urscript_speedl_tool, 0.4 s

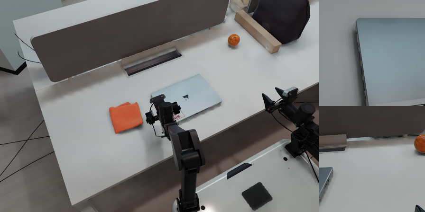R 537 940 746, -48 1 88, 88 7 48, 88. L 13 1027 712, -17 54 82, 93 -19 31, 88. Camera 1115, 0 82 58, 100 -1 0

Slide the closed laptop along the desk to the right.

speedl(in_tool([0.000, 0.000, 0.000, 0.00, 0.00, 0.00]), a=5) # right
rq_move(0) # right
speedl(in_tool([-0.002, 0.010, 0.058, -0.03, -0.06, -0.02]), a=5) # left
rq_move(0) # left
